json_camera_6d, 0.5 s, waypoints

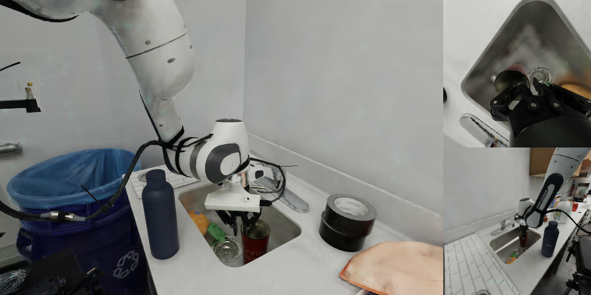R 57 253 654, 11 94 34, -96 1 28, 25. Camera 447, -1 -93 -36
{"arm": {"position": [0.057, 0.253, 0.654], "rotation": [-0.255, 0.353, -0.900, -0.961, 0.012, 0.277], "gripper": 0.025}}

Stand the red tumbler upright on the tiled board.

{"arm": {"position": [0.061, 0.253, 0.659], "rotation": [-0.273, 0.350, -0.896, -0.955, 0.012, 0.296], "gripper": 0.000}}
